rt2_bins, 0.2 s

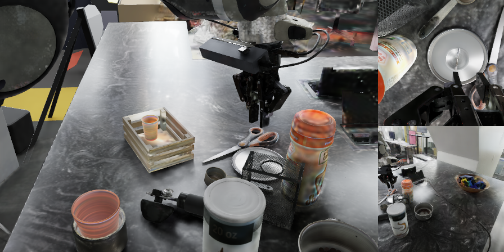R 644 319 111, 5 -7 -100, -40 91 -8, 26. Camera 353 -280 494, 20 83 -52, 97 -23 0

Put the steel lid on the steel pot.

0 132 125 128 128 127 122 181
